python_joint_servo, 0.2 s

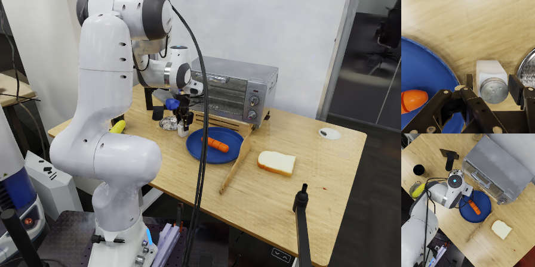R joints -5 20 -3 -124 0 146 40, 560 -75 48, 0 0 -100, 75 66 0, 50. Camera -505 -272 736, 82 9 -56, 11 -99 0
arm.servo_j([-0.090, 0.346, -0.045, -2.172, 0.004, 2.541, 0.696])
arm.gripper.move(0.050)

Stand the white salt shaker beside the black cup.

arm.servo_j([-0.091, 0.346, -0.046, -2.166, 0.004, 2.535, 0.696])
